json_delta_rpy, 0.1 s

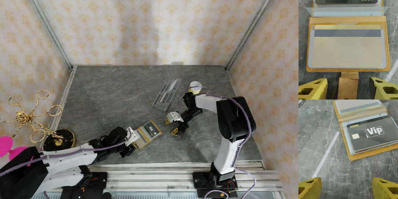R 249 -106 36, -31 71 -64, 93 37 -5, 54. L 174 94 13, 38 -49 -78, -80 -60 -1, 43. Camera -100 21 829, 56 -2 -83, 0 -100 2

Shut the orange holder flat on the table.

{"left": {"grip": 0.47}}
